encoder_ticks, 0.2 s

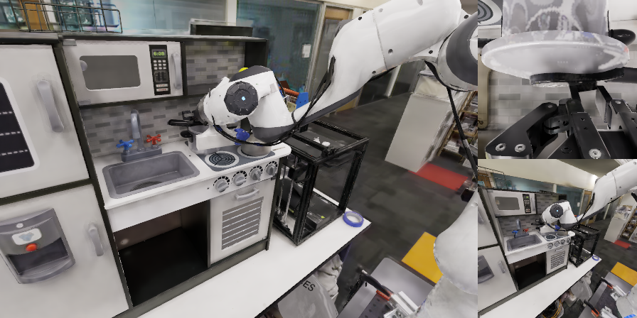R joints -30 19 47 -107 -104 146 106, 762 134 658, 88 -21 -42, 23 97 0, 23. Camera 94 530 931, 66 -58 -49, -64 -77 5
1709,2262,2587,827,860,3713,3249,23

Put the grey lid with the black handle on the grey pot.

1714,2280,2581,843,843,3714,3247,0
